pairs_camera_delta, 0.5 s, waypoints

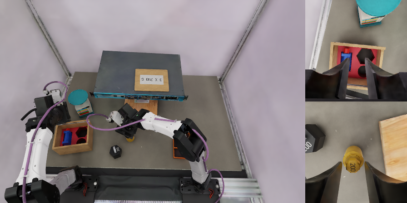R -136 175 952, -49 37 79, 28 -79 55, 46. L -443 79 857, -20 -15 97, 96 -21 17, 32. Camera 964, 3 -57 -82

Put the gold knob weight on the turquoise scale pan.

R: position x=-1 y=+0 z=+0 rotation rx=-0.2 ry=+0.0 rz=-0.2 grip=-1 | L: position x=+0 y=+0 z=+0 grip=-1
